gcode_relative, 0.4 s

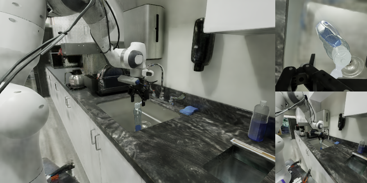R 610 40 88, 1 1 -100, 19 98 2, 88. Camera -101 -449 411, 79 55 -27, 57 -82 0

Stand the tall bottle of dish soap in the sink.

G91 G1 X-0.6 Y0.2 Z53.1
